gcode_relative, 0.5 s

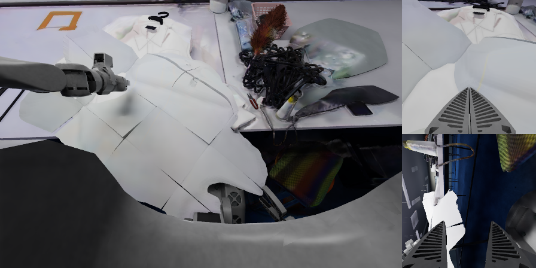R 12 -237 -73, 86 42 -28, -25 -13 -96, 94. L 476 376 114, 71 1 -70, 1 -100 0, 0. Base. Head 0 60. Camera -110 26 653, 50 1 -87, 0 -100 -1

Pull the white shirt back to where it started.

T1 G91 G1 X9.0 Y7.7 Z-1.7 A0.5 B0.2 C-0.1 S96.2
T2 G91 G1 X0.5 Y0.0 Z-0.5
